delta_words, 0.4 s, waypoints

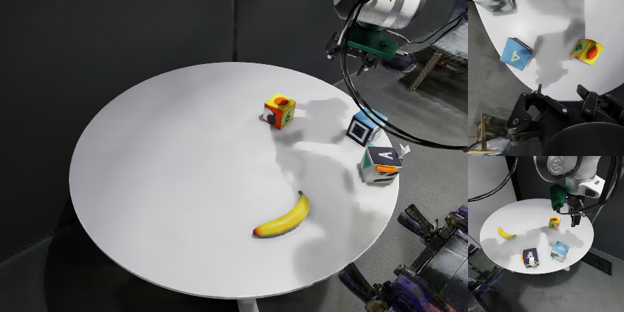R 333 491 863, -12 97 21, -94 -18 30, 84. Camera 679, 0 70 71, 100 -1 0

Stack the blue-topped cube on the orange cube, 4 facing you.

R right 64 down 34 near 36 tipnear 20 cw 15 tipleft 1
